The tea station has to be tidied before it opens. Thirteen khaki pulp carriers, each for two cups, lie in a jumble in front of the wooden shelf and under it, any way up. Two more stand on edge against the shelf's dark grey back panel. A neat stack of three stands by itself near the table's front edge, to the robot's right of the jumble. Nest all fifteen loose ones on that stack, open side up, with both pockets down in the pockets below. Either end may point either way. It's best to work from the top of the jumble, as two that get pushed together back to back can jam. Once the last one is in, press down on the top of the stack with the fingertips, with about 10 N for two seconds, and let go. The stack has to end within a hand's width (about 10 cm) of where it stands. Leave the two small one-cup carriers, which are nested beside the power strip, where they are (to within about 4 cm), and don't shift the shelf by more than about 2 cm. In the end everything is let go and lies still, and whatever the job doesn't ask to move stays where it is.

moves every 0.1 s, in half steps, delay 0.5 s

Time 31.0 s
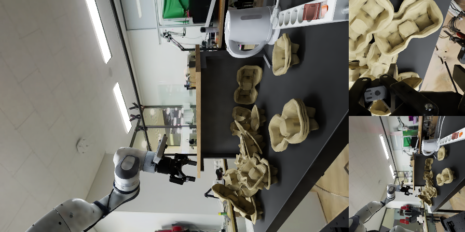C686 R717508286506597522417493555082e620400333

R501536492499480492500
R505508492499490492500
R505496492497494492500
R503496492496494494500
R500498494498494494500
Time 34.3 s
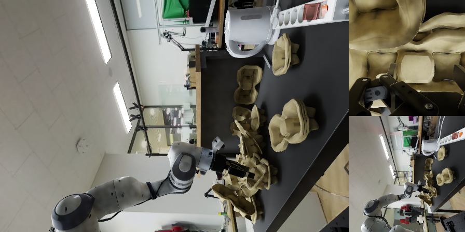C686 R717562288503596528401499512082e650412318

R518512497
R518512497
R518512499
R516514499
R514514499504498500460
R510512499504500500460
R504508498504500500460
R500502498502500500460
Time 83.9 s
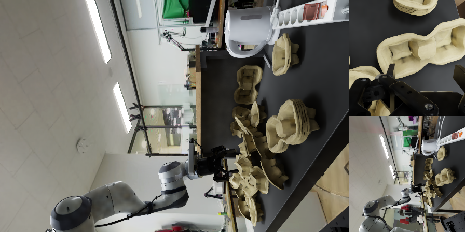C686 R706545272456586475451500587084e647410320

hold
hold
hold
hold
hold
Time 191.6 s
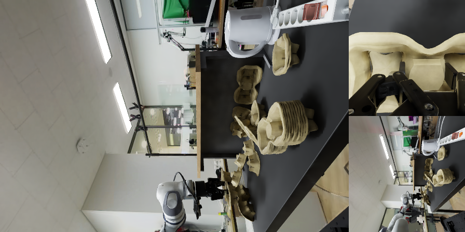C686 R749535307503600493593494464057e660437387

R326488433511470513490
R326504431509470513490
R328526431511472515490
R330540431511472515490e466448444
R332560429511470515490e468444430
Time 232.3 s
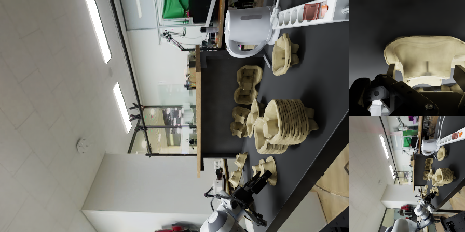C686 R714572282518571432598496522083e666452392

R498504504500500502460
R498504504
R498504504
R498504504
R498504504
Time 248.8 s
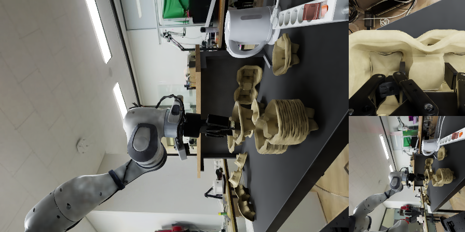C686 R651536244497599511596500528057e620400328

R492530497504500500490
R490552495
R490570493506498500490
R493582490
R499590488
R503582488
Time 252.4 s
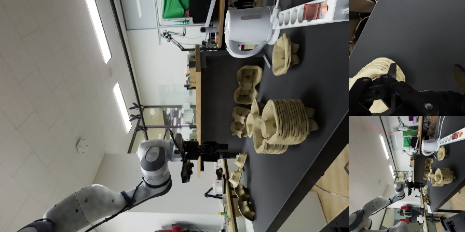C686 R699534265496600500592504461081e626402325

R691544578566570436500
R684548574574562437500
R641540553561546450500
R635538549565538450500
R608524531555532457500
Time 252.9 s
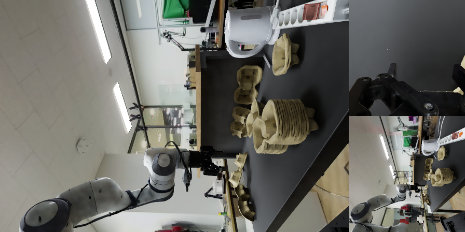C686 R734536279529595512564490424081e629408310

R612518533559528452500
R591510526549522459500
R598510532555522455500
R585506525547520461500
R577502523542516463500
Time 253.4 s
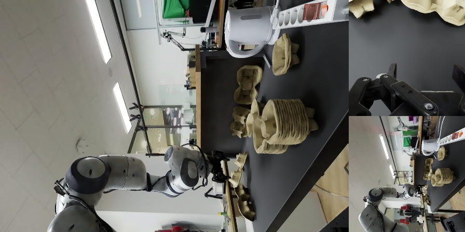C686 R759544291561574529537506407081e632429282

R569500520536514464500
R549492511526510474500
R532486506515508481500
R518482503507506488500
R510478503500502494500
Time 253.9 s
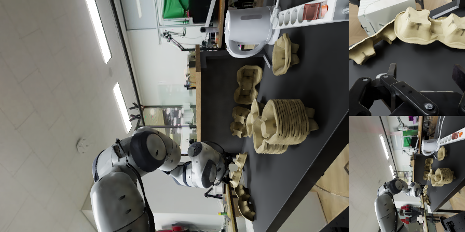C686 R773549296578549540530526408081e628462263

R506478504
R504480506
R501488508
R497496508
R495502510
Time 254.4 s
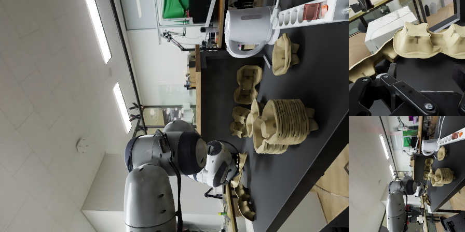C686 R779550297584535541529534411081e626481260

R495502510
R495502508
R496502504
hold
hold
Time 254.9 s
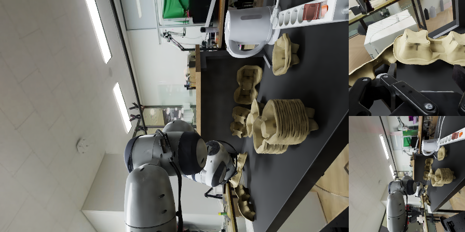C686 R780548297584535541530532410081e626481260

hold
hold
hold
R529508510502500498500
R563512520504500498500
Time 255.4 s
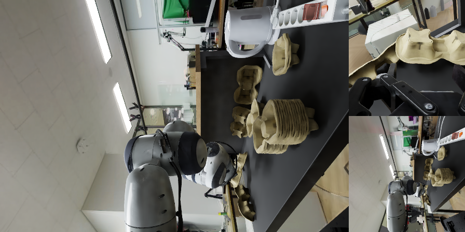C686 R779548298584535541530533410081e627481260

R606520535508500497500
R646528543510500495500
R651532546510500495500
R642536543510500495500
R612534531508502495500
R585530519506502496500
R562522508506502496500e550532531
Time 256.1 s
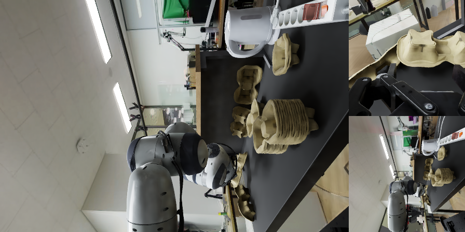C686 R789549303584534542530534411081e635484263

R548516503506500496500
R536510500506500496500
R528508500504500494500
R520506499504500496500
R514506501506500496500
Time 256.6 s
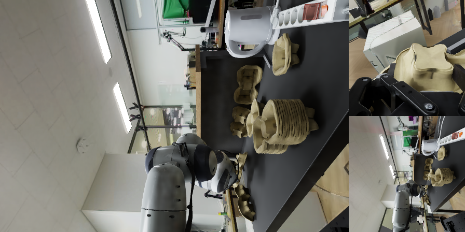C686 R805554310584534542530536411081e651489269

R512506501506500496500
R512506503506500496500
R512504503504500496500
R512504503504500494500
R512504503504500494460
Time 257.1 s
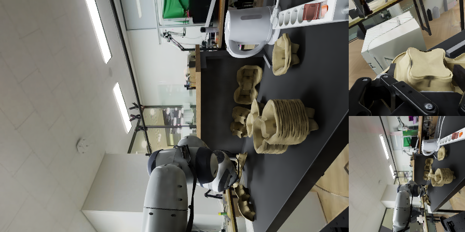C686 R808555310584534542530536411081e653490271

R512506503504500496460e508512507
R512506501504498496460e508510507
R510504499502498496460
R508504499500498498460
R504504502498500500460
R502504502498500500460
R500504502
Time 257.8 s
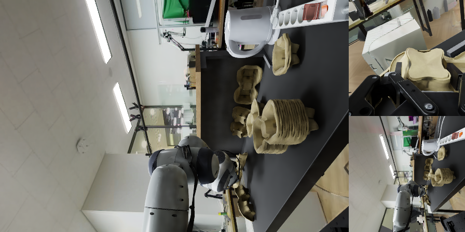C686 R808555310585532542530538412060e654491271

R498504502
R498504500
R498504500
R498504500
R498504500
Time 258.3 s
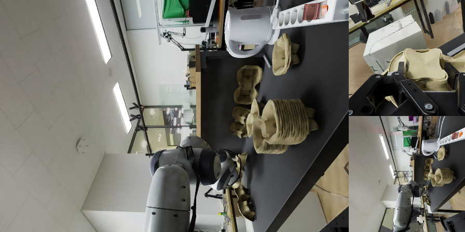C686 R809555310585531543531537413060e654492272

R498504500
R498504500
R498504500
R498504500
R498504500
R498504500
R498504500
R498504500
R498504500
R498504500
R498504500
R492496505
R485488511
R466472524
R449458539
R433444548496496500490
R423428549492492499490
R419416539468482502490
R416408529446474505490
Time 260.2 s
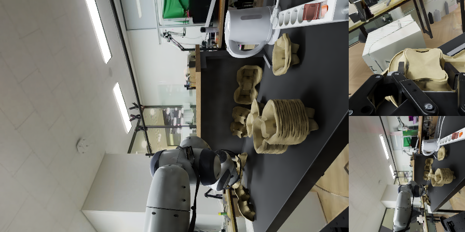C686 R809555310585532542530536412060e654492271

R406408524415458509490
R398414524397446513490
R411436512413456516490
R407442506409448516490
R402442502405436516490
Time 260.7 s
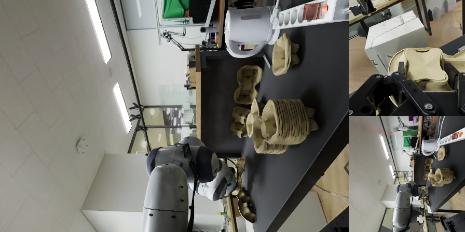C686 R799548319583538541535521409060e651479271

R390450497401420514490
R381452486401412512490
R377460478405404508490
R376472472412400504490
R372486460422396501490
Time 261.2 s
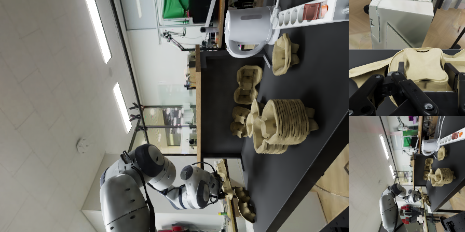C686 R786537323569562537564472428060e650442282

R369496449430394500490e414440529
R371504442438392494490e412464498
R376508438445390488490
R382516436451388483490
R390520437457388477490
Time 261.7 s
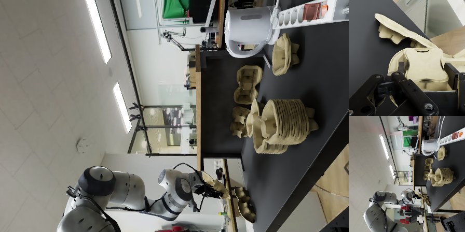C686 R770530320550581532585447502060e642419296

R402528438464388470490
R412532438472386462490
R422538437479388453490
R430540433486390445490
R438544430488392435490
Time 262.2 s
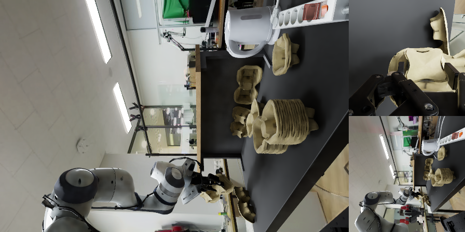C686 R753531308538587531555451568060e628417292

R445548422491396427490e367694385
R457552417491404423490e374712406
R465556416491412419490
R476560430494432431490
R483562447497452446490
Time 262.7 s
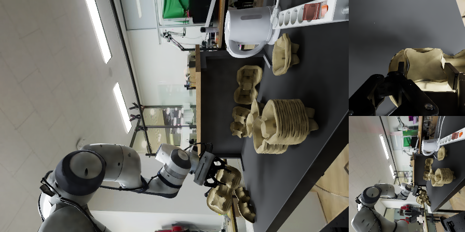C686 R737541293538582543472466590060e609435274

R492564471500472468490
R495564488499484486490
R494554496496490498490e510536493
R490548495496492504490e518510495
R491536491493494508490
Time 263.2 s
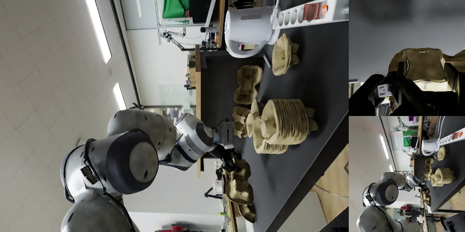C686 R731553279548565559425495566060e593464262

R493526490493496508490
R493512492495498508490
R491506491496498506490
R489502491496498506524
R487504491498498506524
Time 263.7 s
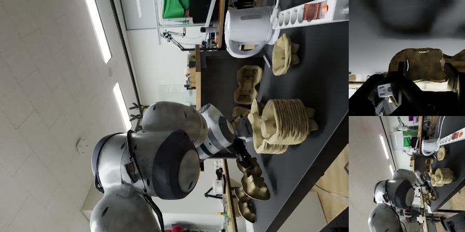C686 R731564279549561562422500563060e592477260

R487504491498498506524
R486502493498498506520
R485494489498498506507e500476502
R481486485498498506500
R468464470498498506500
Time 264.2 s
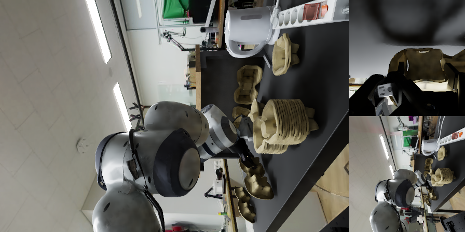C686 R732565279549561562422500562064e593477260

R457444455497498508500
R441424444497498510500
R428416441497496510500
R432430462489494517500
R443446484480494525500
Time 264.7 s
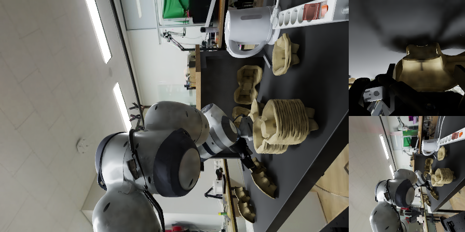C686 R732565278550561561422501563084e592476260

R462470526463494540500
R474488558446496555500
R483500575428498567500
R487506581413498577500
R485506573403498580500e719228650
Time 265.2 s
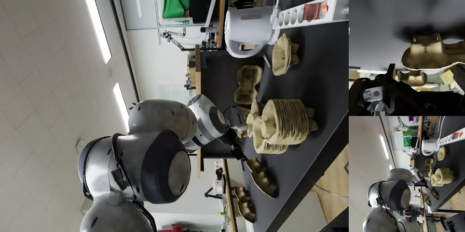C686 R727552267551563559423504563084e590468262

R482504557395500579500e730254687
R484498537389500577500
R486486523387502573500
R493476516389502569500
R509470511394504563500
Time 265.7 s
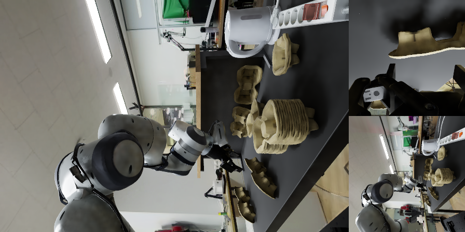C686 R731552285527589538420498560084e607444270

R520472507406504554500
R526480506417506547500
R525492492438508534500
R521502479452508525500
R516504463469510512500
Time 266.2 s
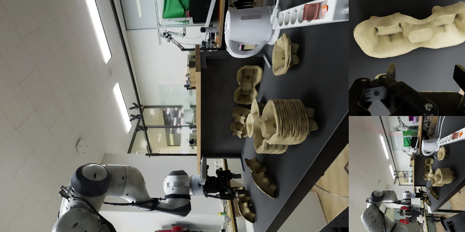C686 R730553303480596479418495557084e645421297

R511496453478510505500
R509484448482510499500
R507476450482508497500
R505472456482506497500
R503474460482506497500
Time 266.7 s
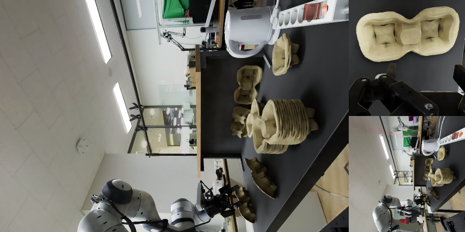C686 R732552311460576448417495556084e667428311

R502478468486504497500
R499486480492504497500
R499492492
hold
hold
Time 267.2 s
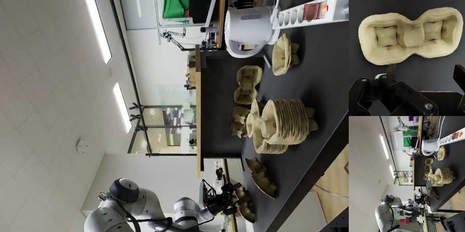C686 R733552306459573446419497558084e669432311

hold
R498504502
R498504502
Re501498508
hold
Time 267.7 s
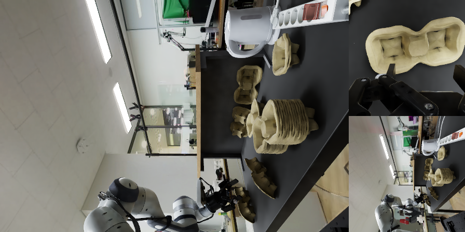C686 R733550305459572445420500560084e669432310

hold
hold
hold
hold
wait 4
R498496500
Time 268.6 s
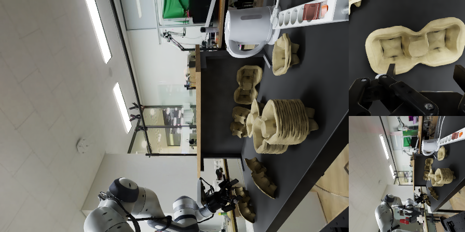C686 R733551304458572444420500560084e669432311

R498494500
R498494500
R498494500
R498494500
R500494498
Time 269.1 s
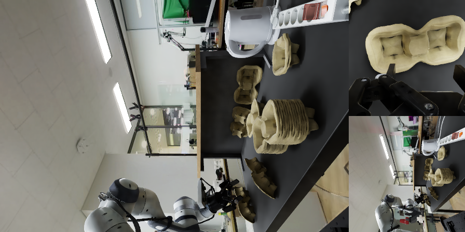C686 R734551305459572444419500559084e670432311

R500496498
hold
hold
hold
hold
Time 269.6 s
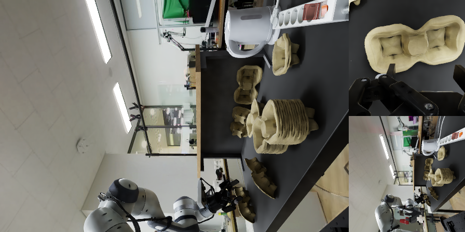C686 R733551305458572445420500560084e669431311

R481524483494488504500
R464544466490476507500
R448570441481464511500
R439586424477456513500
R447580426481464509500
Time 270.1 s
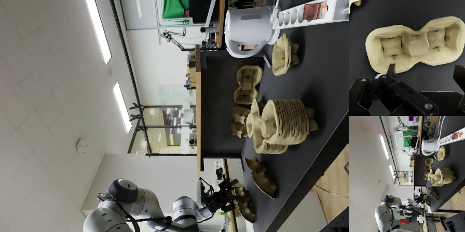C686 R733550305459572445420500560084e669431311

R462570437486476505500
R485552451492488499500
R502542462496496494500
R510536473499498492500
R512532477499498492500
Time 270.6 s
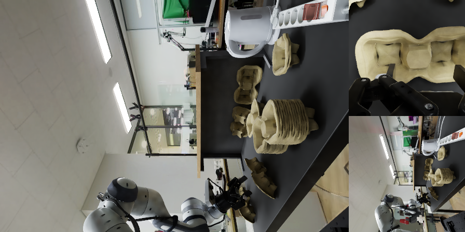C686 R723562295463564433411497545084e669432310

R511528485496498494500
R511526491496498494500
R514522499496496494500
R516520503496496494500
R516518503496496494500
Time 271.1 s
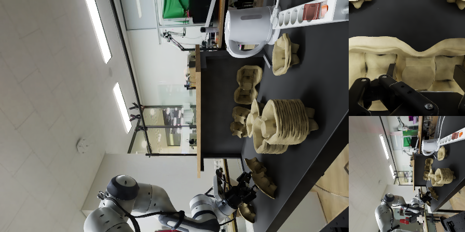C686 R718567287465563431410496543084e669433308

R516518503496498494500
R516518503496498494500
R516518503496498494500
R516518503496498494460
R514516503498498494460
R512512503500498496460
R508506499500500498460
R506500496500500500460
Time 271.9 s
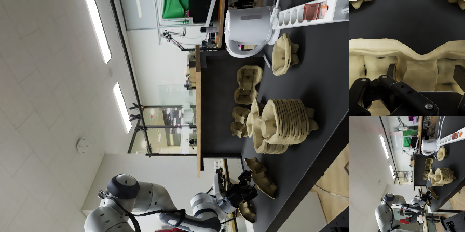C686 R718568286465562430409496542084e669434307

R506500496500502500460
R504502496500500500460
hold
hold
hold
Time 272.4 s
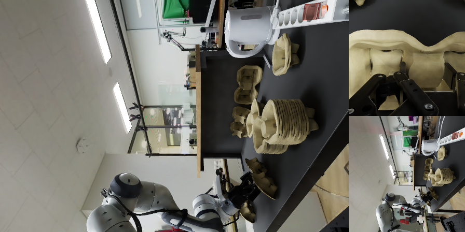C686 R720570287467563429409499541056e670435306

hold
R500492500
R500482500
R500452500
R500422500
R492390495500502498490e446418537
R481366491498506496490e429396550
R449348481499520482490
R423342475500530466490
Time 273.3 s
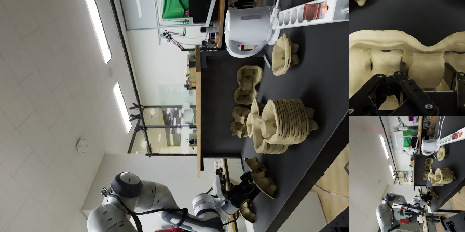C686 R721570287468563429409500541056e669434306

R388340459502550442490
R357340443503568426490
R336348431501584418490
R326356427497592416490
R328378429495602420490
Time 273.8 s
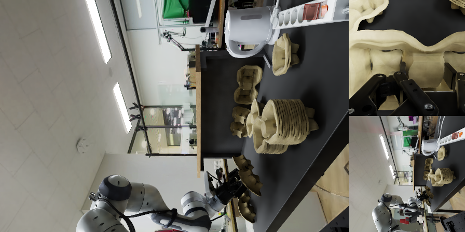C686 R722550284469568434414510551055e655421313

R336396433497606422490
R348424438501612426490
R360446439505614426490
R368474439510618433490
R374494440514620437490
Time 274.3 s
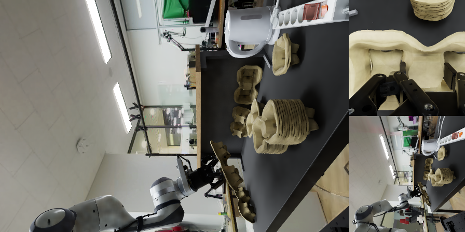C686 R698528269474586455465535587055e629402333

R380520438518622443490
R384536436519624449490
R400550441519616459490
R415562444520606465490
R447556458518582473490
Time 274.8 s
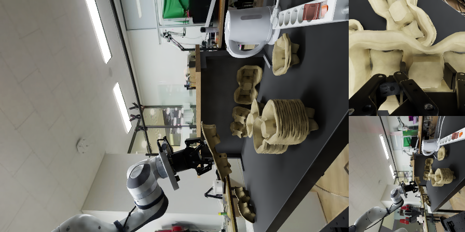C686 R671523256484596478545527585055e616399347

R470540464513562479490
R498516472505540484490
R511498481501524488490
R519486487497514490490
R517480491495512492490
